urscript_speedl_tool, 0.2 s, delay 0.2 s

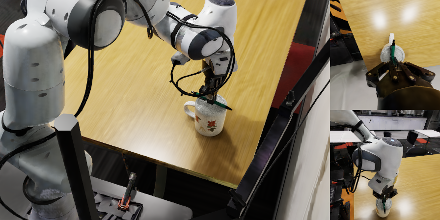R 137 992 957, -1 100 -3, 54 3 84, 11. Camera 1120, 0 74 68, 100 0 0

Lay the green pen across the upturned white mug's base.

speedl(in_tool([0.000, 0.000, 0.000, -0.03, -0.03, 0.00]), a=5)
rq_move(255)
